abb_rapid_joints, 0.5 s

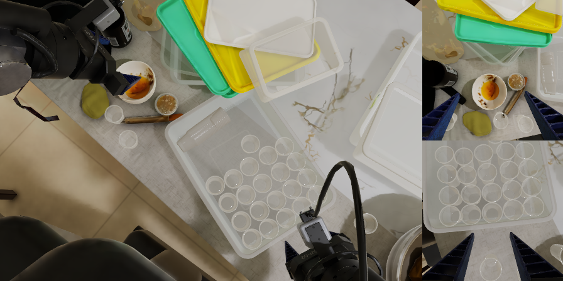R joints -5 -72 20 -138 -63 60 -100, 263 -184 86, 24 45 -86, 88 -48 0, 59. L joints -3 38 25 -138 53 101 86, 345 312 178, 55 -16 -82, -27 -96 1, 103. Camera 186 -15 821, 19 13 -97, 57 -82 0
T_ROB_R: MoveAbsJ [-5.2,-72.0,20.2,-138.4,-63.0,60.3,-100.2], vmax, fine, tool0;
T_ROB_R: g_MoveTo 59.3;
T_ROB_L: MoveAbsJ [-2.8,37.8,25.3,-138.4,53.0,100.6,86.2], vmax, fine, tool0;
T_ROB_L: g_MoveTo 103.4;

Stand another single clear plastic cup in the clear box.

T_ROB_R: MoveAbsJ [13.6,-81.0,10.1,-138.6,-68.0,46.9,-108.2], vmax, fine, tool0;
T_ROB_R: g_MoveTo 59.7;
